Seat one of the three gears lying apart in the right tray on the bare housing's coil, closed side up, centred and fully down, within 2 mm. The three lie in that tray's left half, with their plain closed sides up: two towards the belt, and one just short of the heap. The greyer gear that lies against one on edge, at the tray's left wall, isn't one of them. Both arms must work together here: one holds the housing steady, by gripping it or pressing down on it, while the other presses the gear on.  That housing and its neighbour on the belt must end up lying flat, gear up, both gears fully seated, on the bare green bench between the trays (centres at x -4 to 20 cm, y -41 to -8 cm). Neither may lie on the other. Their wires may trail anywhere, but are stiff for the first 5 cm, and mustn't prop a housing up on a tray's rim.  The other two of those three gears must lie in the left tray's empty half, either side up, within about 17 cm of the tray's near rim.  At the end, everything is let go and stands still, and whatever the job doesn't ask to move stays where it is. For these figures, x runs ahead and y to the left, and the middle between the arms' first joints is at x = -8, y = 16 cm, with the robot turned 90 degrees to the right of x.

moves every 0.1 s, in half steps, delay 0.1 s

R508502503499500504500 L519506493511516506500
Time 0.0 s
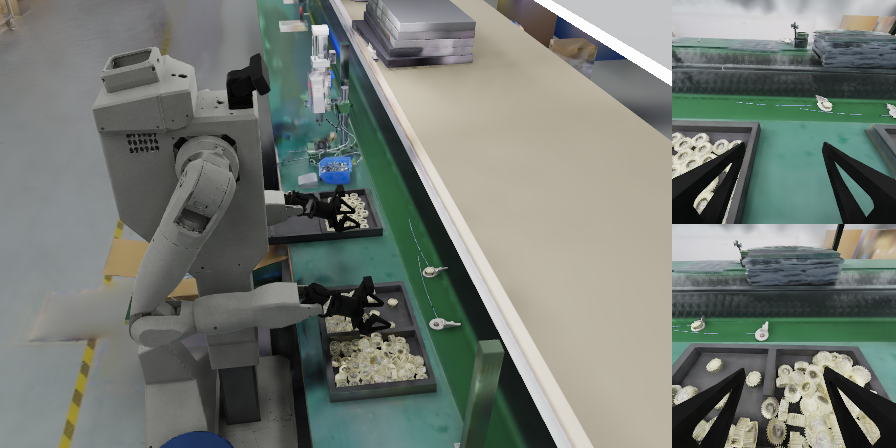C534 R538793566591538514515501401089e381780548 L520791686592536513515499401090e364779661

R515504506499500506500 L537508483523532509500
R529504512497498508494 L548508487529538510492
R523500507497498506494 L541500496523530505492
R527502506497500506500 L541502494523528507500
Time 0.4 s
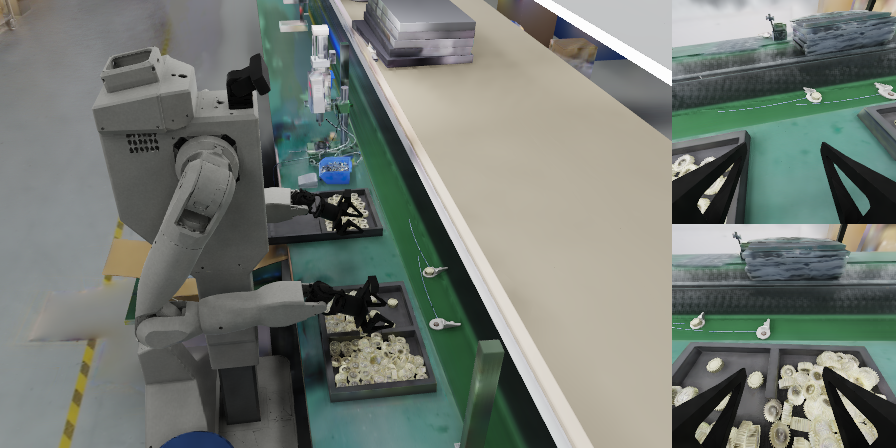C534 R541794568589543516517502401083e385781548 L527793682591541499492514401081e369781675

R518502503 L533504493519524507500
R529508508497498510494 L536508485521530507495
R523504507497498508494e535512493 L533502499520524505495
R537502511497498510500 L545504496527532508500
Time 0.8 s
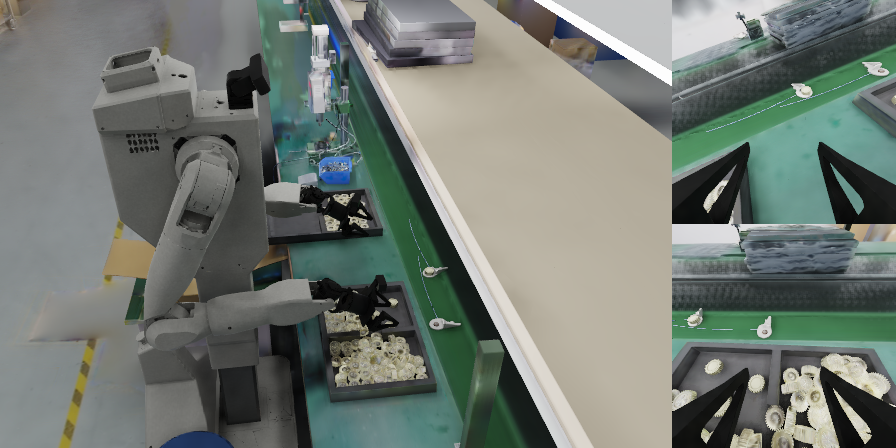C534 R545796570586549516518501402077e392784548 L533796679587547487472525407076e378780692

R550506515496498516491 L557510484534544513495
R563516525495498523491 L568514477540554516495e623466641
R577504529495496521487 L578506491546556515492e643454642
R577504527495496520492 L578504495543552512495e640452621
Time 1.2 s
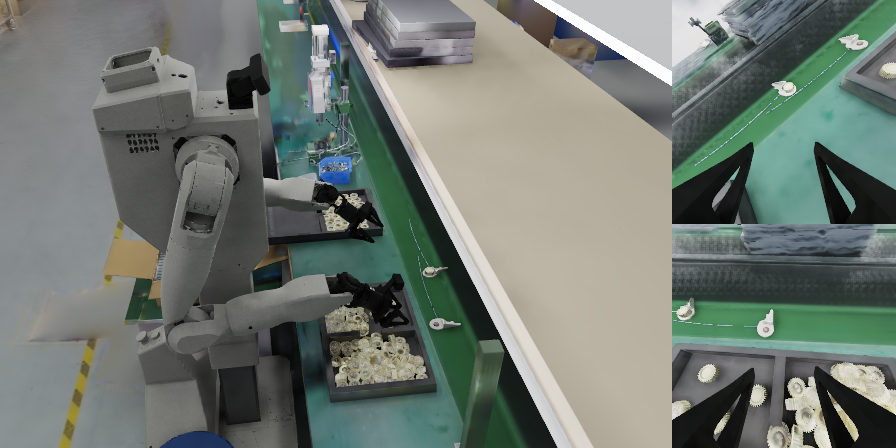C534 R555800575577562516520501402064e406787548 L541799673578557474447537424068e392777710

R551500513497498510500 L565504497537546511500e623454599
R549502513494498513492e618476329 L561506495535544511495e620454582
R525508506494498511492e592472323 L556502502533538509495e608458566
R547518511491496521500e642458310 L557500500531538509500e605460554
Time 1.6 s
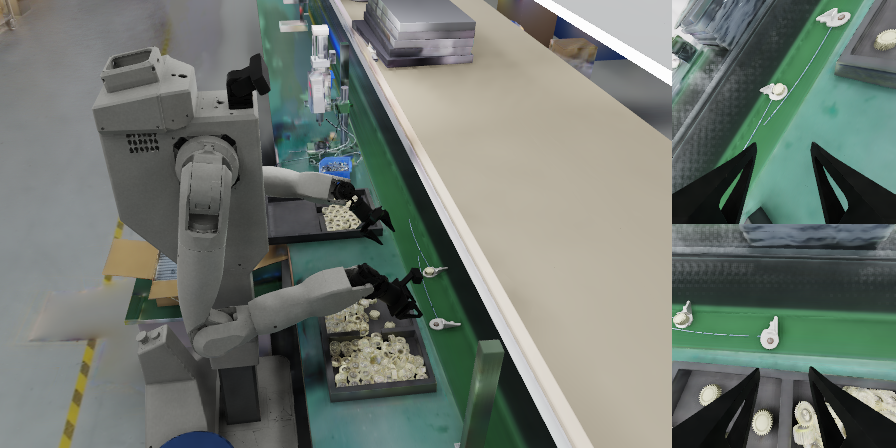C534 R561800579573566518522502402053e420788545 L547802671568566468430543443061e407772721

R547512497490498517500e633456337 L554496502527534506500e597464540
R564514501488496525492e665444352 L555496498527534506495e597466530
R553514496489498521491e639446378 L551496499523530505495e588470521
R566518501488498525495e657440403 L551496495523532505500e587472513
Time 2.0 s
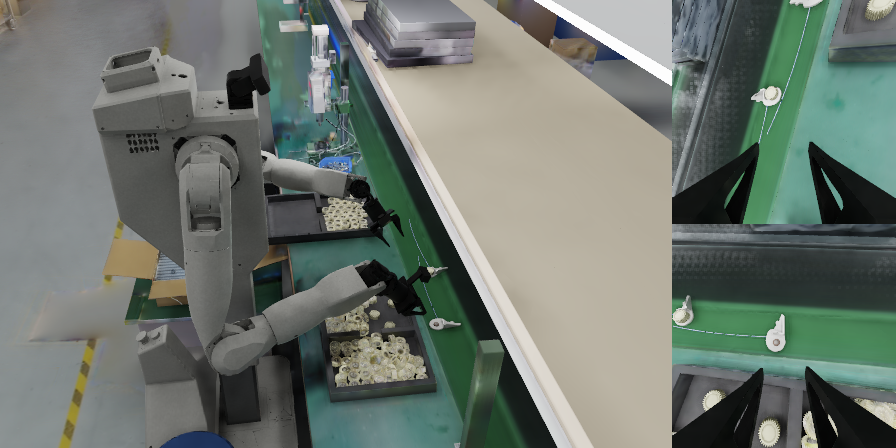C534 R566802583567572519524503403045e434785527 L554804669556575465418546467056e423767728

R558506490490500517500e622446425 L547494497521528505500
R567504496490498517493e629444444 L550492493521528505495
R551496495492498511493e595452457 L544492492518524505495
R559498500492500513500e598454476 L546494486518526505500
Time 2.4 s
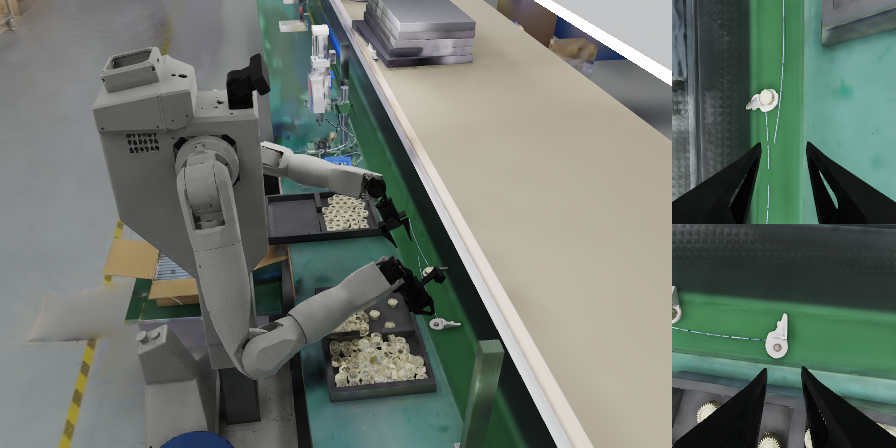C534 R573806585557580517526502403037e453777515 L561806668544584467410544492050e438762729

R542494500495500507500 L540496488516524504500
R544496500495500507495 L545500484520528505495
R523500505497500504495e546472486 L540496488518524505495
R527510512497498508500 L549494485520528505500
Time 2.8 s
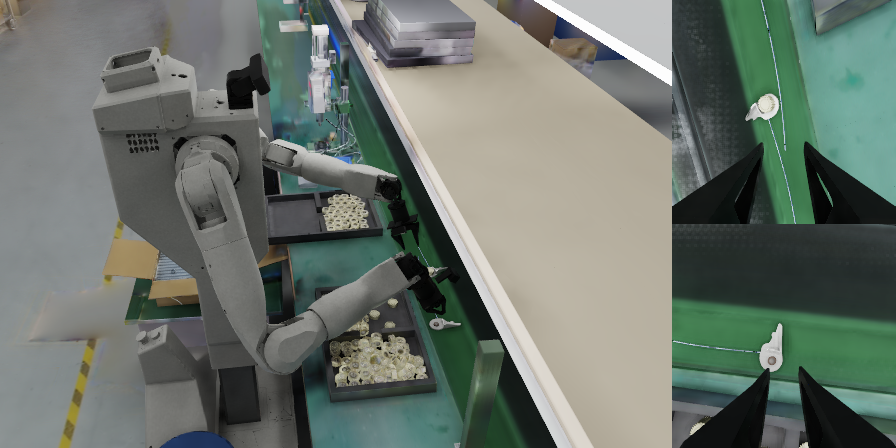C534 R580808588551585515527501404030e467770513 L568809666532591473409537517043e452758726

R527496498 L540492488516522504500
R529504496498502502500e540472490 L547496483520528505495
R515500506e536468477 L535496485516524504495
R518508503500498502500 L547502481523532507500
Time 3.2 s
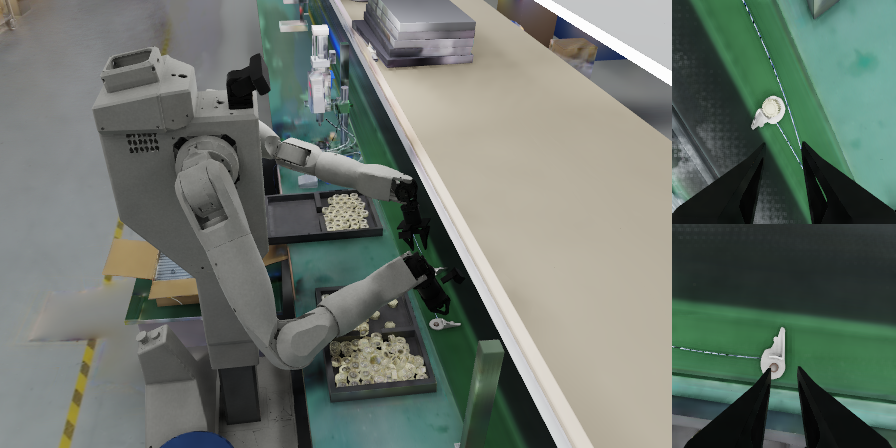C534 R582810589548587515527501404030e473767512 L574809664524595478412530536040e463754721

R532508486 L556502476527540510496
R521512493e528472486 L551498481521530507500
R511516506e531470484 L557486470519532507500
R516516500 L558500474529544510495
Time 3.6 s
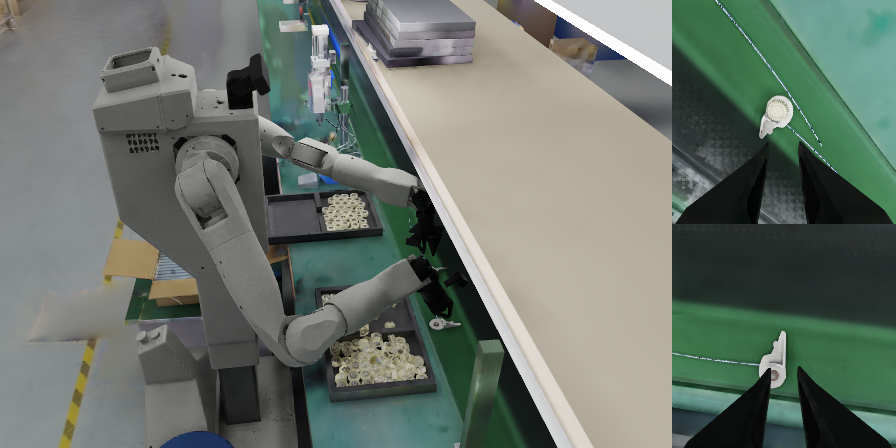C534 R583815591546588516529502404030e478762510 L582811660512599490423515562034e479749709

R534512489 L568518479536550513495
R523512495e525480495 L551516467517530507500
R510514503e525476492 L535520471504510501500
R508502503 L514516488
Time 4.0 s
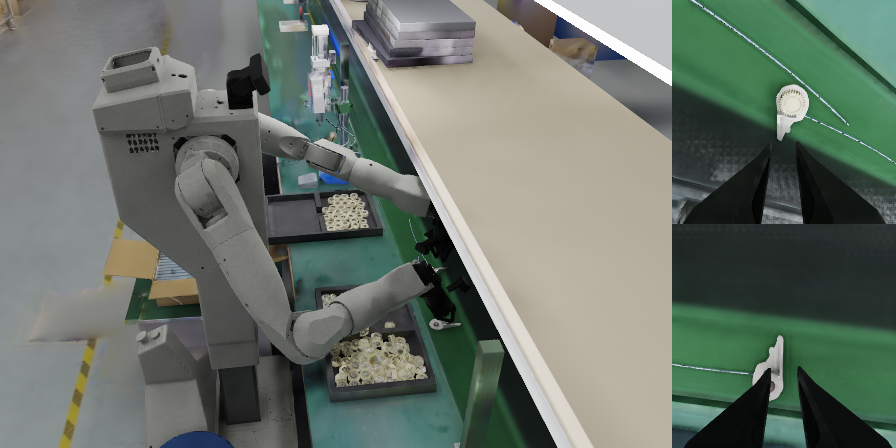C534 R587818589547587514528500404030e482760509 L592815657506600504438501579028e490744698

R517488492 L501514510
R511490492 L497506506
R505496497
R502498498
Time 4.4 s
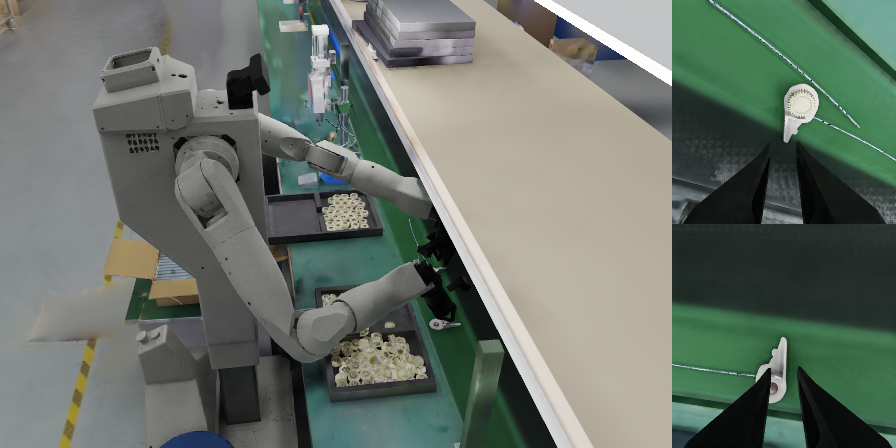C534 R589817589548587514528501404030e483758509 L593817657505600504438500578028e491744695

hold
R506516501500502500500 L496520499500502500500
R510532501500504500500 L492538499500504500500
R512540504 L490546499
R508536513e518494513 L490546497500504502500
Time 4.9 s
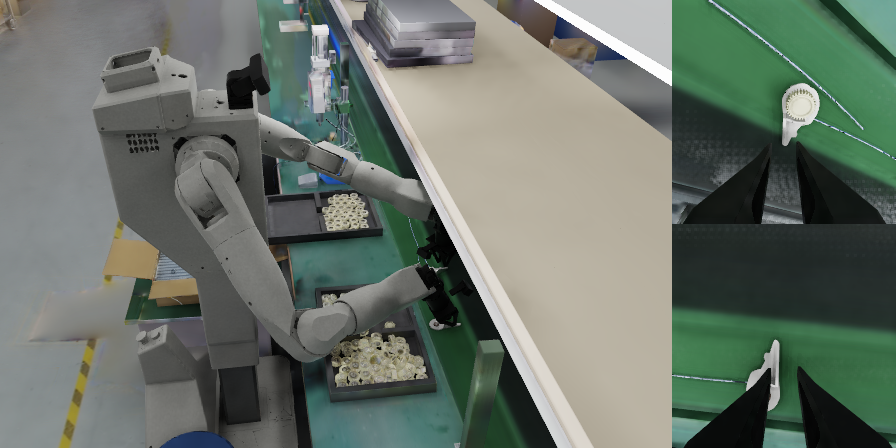C534 R590821587548587512525500403030e484758510 L592821658506600504439500579028e490744695

R508524513e521488507 L497532492
R514512504 L501522494
R510506499500502500494 L501510496500500500494
R502504500500502500494 L500506498500500500494
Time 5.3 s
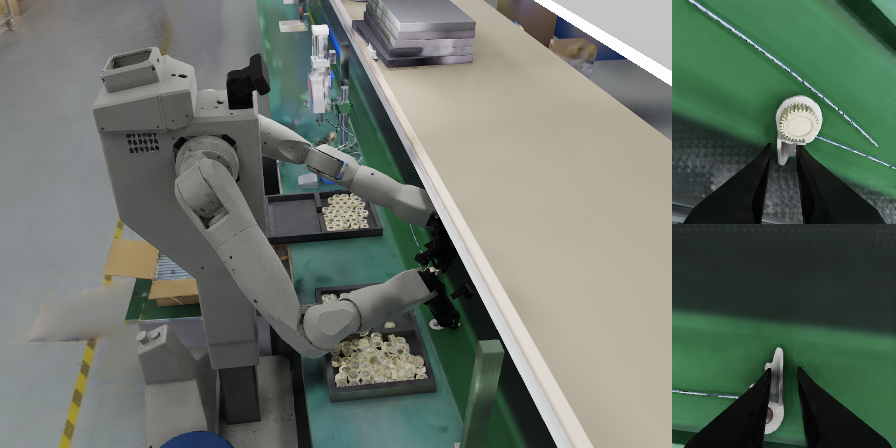C534 R593825589549586513525500403028e486757511 L592826658506600504440500580027e490746693

R497502508500500500488 L497506495500500500488
R497502504500500500488 L497506495500500500488
R497502504500500500489 L497506495500500500490
R497502504500498500493 L496506497500500500493
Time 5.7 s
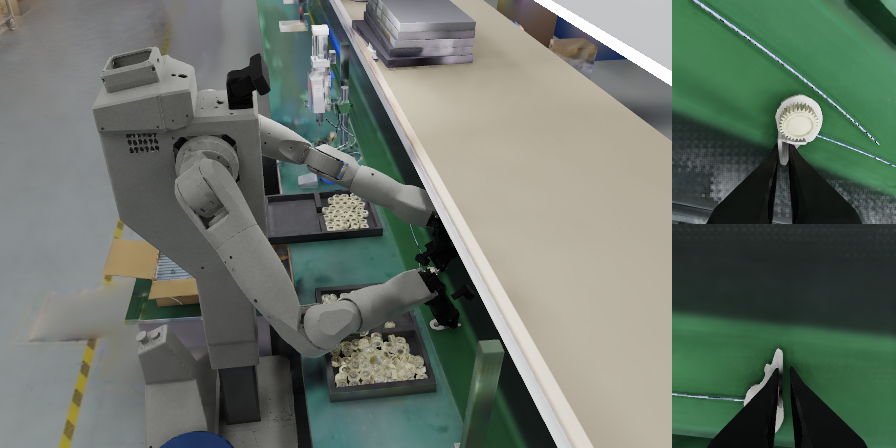C534 R593826589549586512525500403008e487757512 L592826658506600504440500580008e490746692

R497502504500498500495 L496506497500500502495
L496506497
L496504499
L496504499
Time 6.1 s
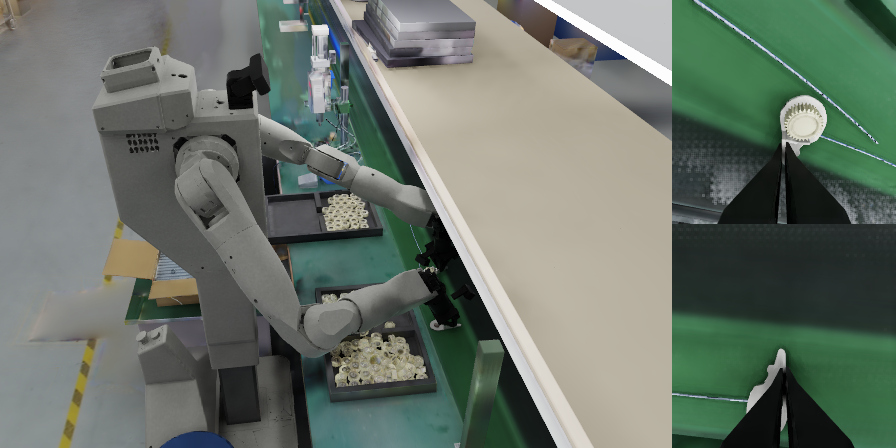C534 R593826589549586512525500403003e487757512 L592826658506600505440500580003e490746692

R506494503500500502504 L498496500500500500504
R514486504 L496488497
R514466502 L496474499
R510448501e519474482 L502462502
R508432499e518466474 L508456503
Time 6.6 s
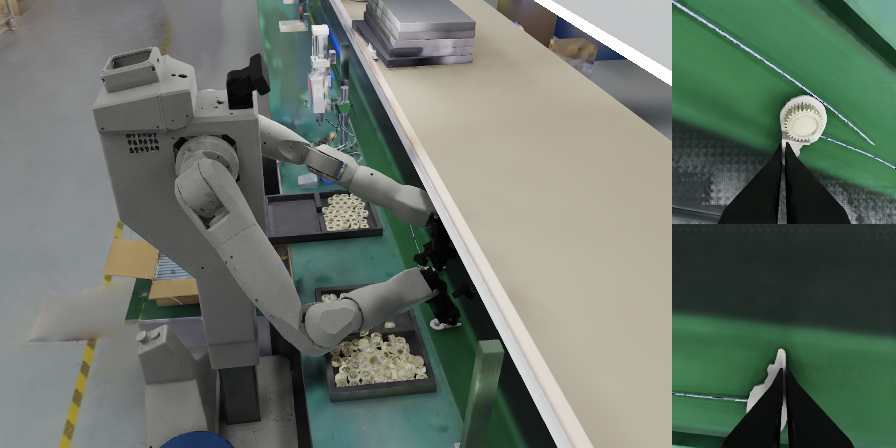C534 R592823591546588513525501403003e488756512 L589826657504600505441498581003e490746694

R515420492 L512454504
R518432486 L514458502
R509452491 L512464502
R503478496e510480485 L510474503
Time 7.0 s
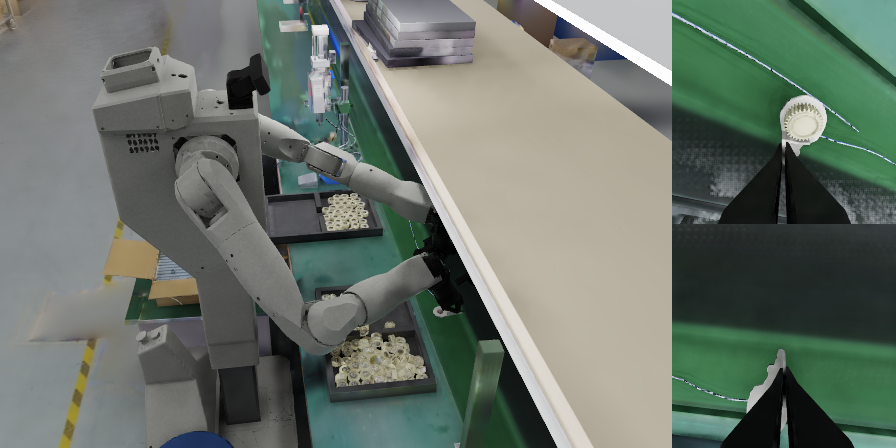C534 R594811590548587512525500403003e490752509 L590821657504600505441498580002e489745696

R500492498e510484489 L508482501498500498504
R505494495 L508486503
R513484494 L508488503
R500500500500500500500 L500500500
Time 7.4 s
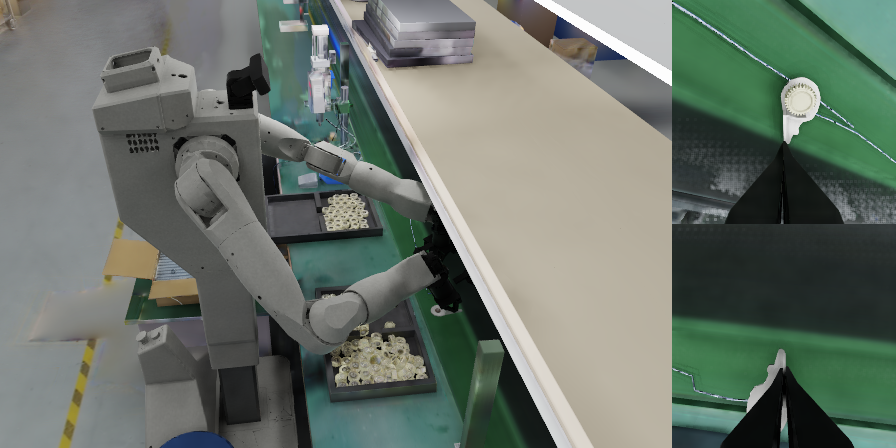C534 R593811590547587513526500403003e491750508 L590820657504600505441499580000e489745696

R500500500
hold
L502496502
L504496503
